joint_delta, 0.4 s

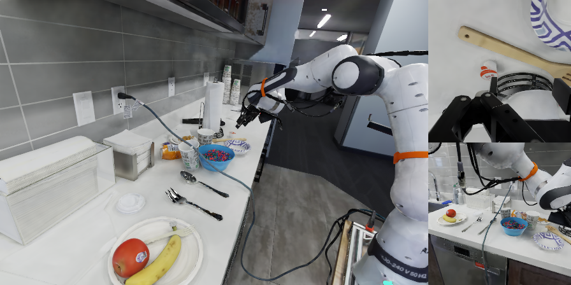R joints -28 33 -1 -93 23 155 -39, 720 -370 115, 51 -10 -86, 14 99 -3, 66. Camera 202 643 491, 51 -76 -40, -79 -60 11

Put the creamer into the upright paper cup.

R442671551732523477456500
